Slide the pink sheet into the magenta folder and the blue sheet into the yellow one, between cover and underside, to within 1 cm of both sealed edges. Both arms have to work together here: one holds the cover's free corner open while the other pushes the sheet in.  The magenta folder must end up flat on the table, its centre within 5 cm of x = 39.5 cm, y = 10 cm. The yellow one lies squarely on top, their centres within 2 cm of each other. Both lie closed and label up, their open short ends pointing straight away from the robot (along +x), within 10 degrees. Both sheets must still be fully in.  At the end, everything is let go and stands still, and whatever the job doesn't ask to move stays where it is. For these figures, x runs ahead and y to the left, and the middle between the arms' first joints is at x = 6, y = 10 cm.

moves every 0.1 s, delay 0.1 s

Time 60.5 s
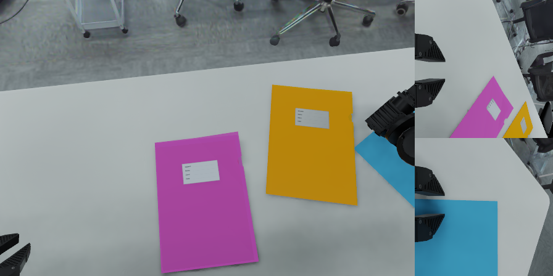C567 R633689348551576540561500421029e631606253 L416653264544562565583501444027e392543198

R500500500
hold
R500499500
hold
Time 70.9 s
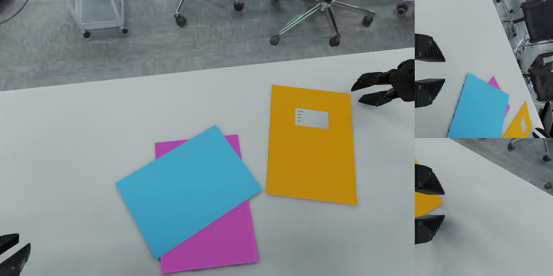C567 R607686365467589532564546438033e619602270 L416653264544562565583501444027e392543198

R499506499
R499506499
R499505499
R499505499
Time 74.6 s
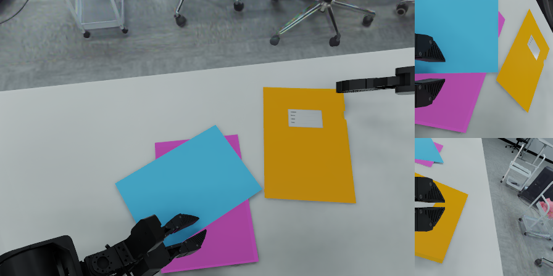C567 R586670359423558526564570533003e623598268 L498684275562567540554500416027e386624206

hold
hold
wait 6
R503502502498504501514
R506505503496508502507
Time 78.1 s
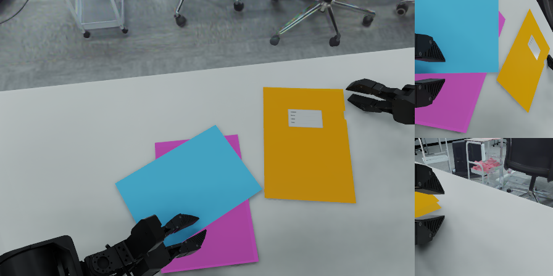C567 R602687366441556559540583461034e625609261 L498684275562567540554500416027e386624206

R499505499
R499506499
R500500500500500500500
R500500500
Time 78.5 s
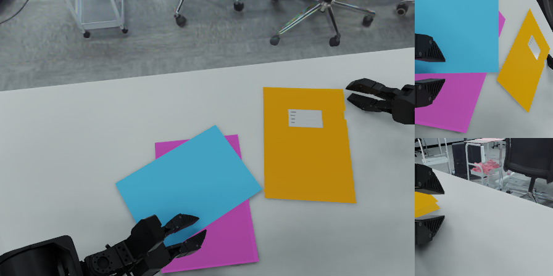C567 R602687367441555559539583461034e624610261 L498684275562567540554500416027e386624206

hold
hold
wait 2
R497501499
R494501499499499500500
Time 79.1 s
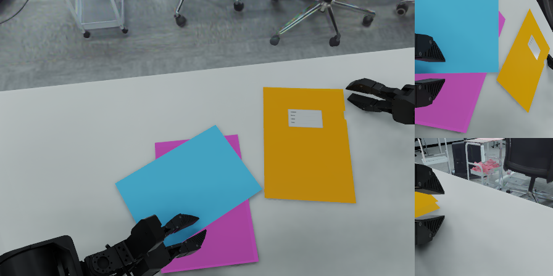C567 R602687367441556559540583461034e624609261 L498684275562567540554500416027e386624206

R491500498
R490500498498499499500
R489499499
R491498500
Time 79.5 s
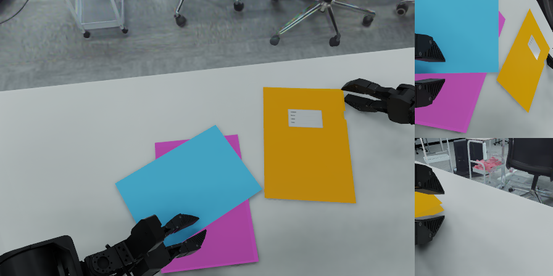C567 R598687366441558557541582460034e626609260 L498684275562567540554500416027e386624206

R490497500
R490496500
R489493500502499500500
R488490501503498500500
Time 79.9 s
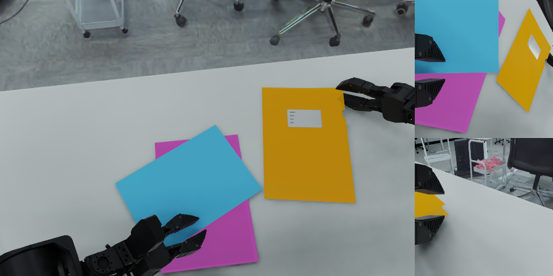C567 R594686367441557557541582461034e627608258 L498684275562567540554500416027e386624206

R487489498510491498500
R488488496518484497500
R490488494520481496494
R491488495521481496494
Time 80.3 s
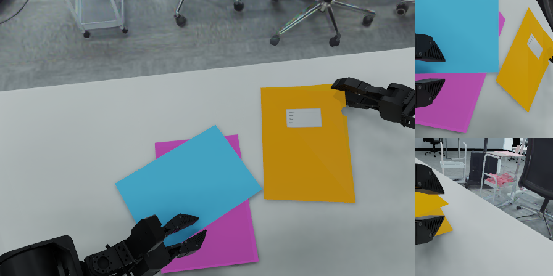C567 R589681365431546556549586488033e628608258 L498684275562567540554500416027e386624206

R489487496521480496492
R489489495521480496495
R489486496512480492491
R490487495503480487493
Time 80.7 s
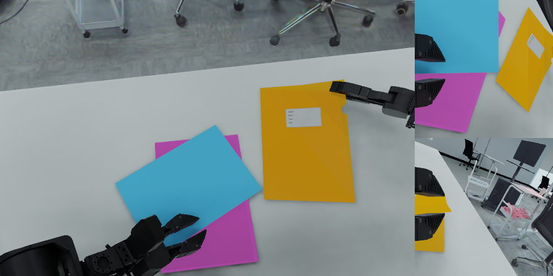C567 R585677362420537546552582523026e625607261 L498684275562567540554500416027e386624206

R490477500499480485488
R490478500495481483491
R492480503496488489489
R495486505499494495492
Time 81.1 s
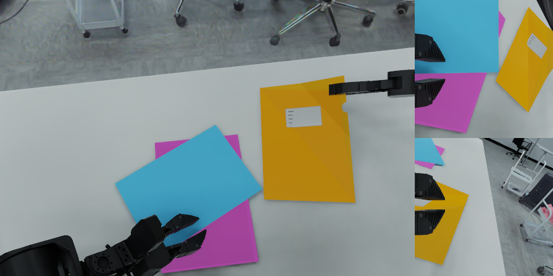C567 R582672359420556522560572536014e620601270 L498684275562567540554500416027e386624206

R501497501499498497488
R500499501500500499493
hold
hold
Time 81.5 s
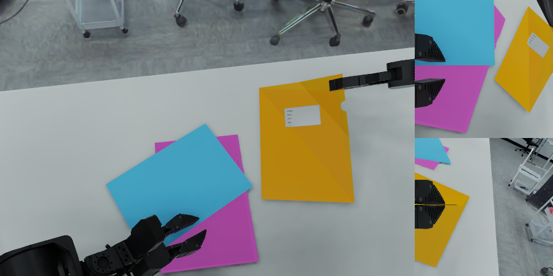C567 R582670360422559520562569537001e618598273 L498684275562567540554500416027e386624206

hold
hold
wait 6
R499494499499500502500 L496500501
R499488497498500503500 L493500501
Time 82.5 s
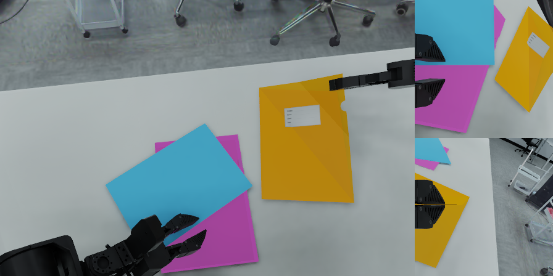C567 R581669360421558519560571537001e618597273 L498684275563567540554500416027e386623205

R500475496497500505500 L489501502500498500500
R500464494496500508500 L488501502
R504454494496500509500 L488501502500498500500
R505449492496501509500 L490500502
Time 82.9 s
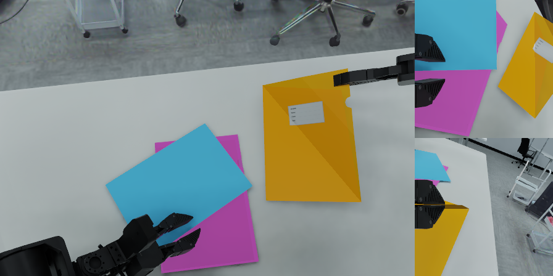C567 R581656356415550515552579533001e618593273 L494684276562567542555501417027e384619205

R506442492496501508500 L494501501
R507439490496500508500 L497501501
R507442492497500506500
R509448492498501505500
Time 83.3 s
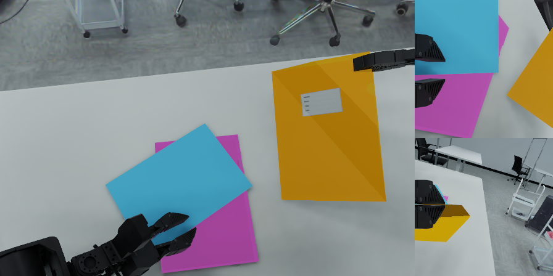C567 R583633352409541512542587527001e619586273 L492684276562567542556501417027e383617204

R506462494499501503500
R505475496499500502500
R502489498
R501498501
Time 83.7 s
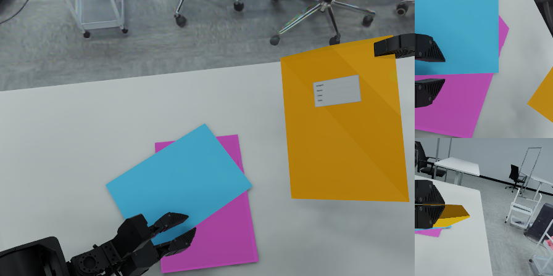C567 R585622350408537511539589526001e620581272 L492684276562567542556501417027e383617204

R500500500
hold
hold
hold
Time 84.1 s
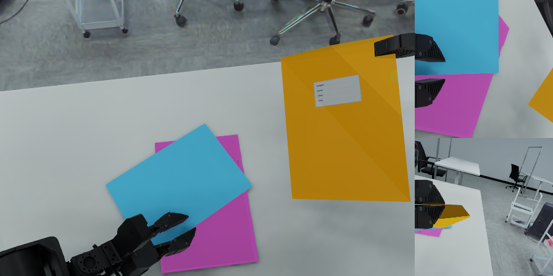C567 R585622350408537511539588525001e620580273 L492684276562567542556501417027e383617204

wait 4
L500502500
L500504500
L500505499
L501504498
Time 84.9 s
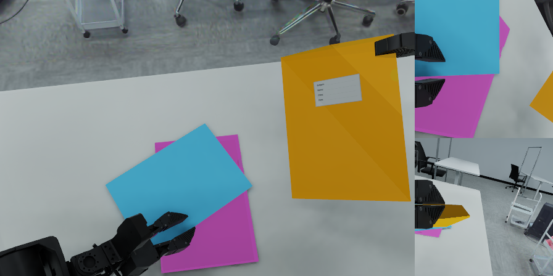C567 R585622350408537511539589525001e620580273 L492685276561567542556501417027e383617204

L501505499
L502505499
L502505499
L501505499
